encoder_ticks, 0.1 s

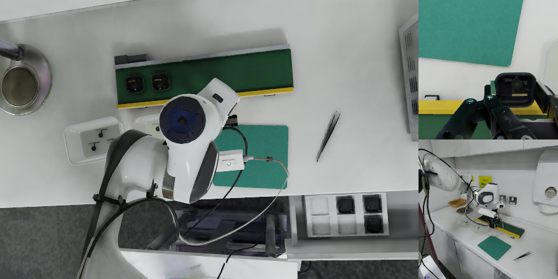R joints 17 9 -26 -115 8 123 -19, 576 -79 102, 1 2 -100, -10 99 2, 50. Camera 549 -210 917, -1 17 -99, 0 -99 -17
2239,2145,1749,742,2134,3447,1827,50

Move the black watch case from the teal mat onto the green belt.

2244,2320,1782,968,2182,3378,1885,10
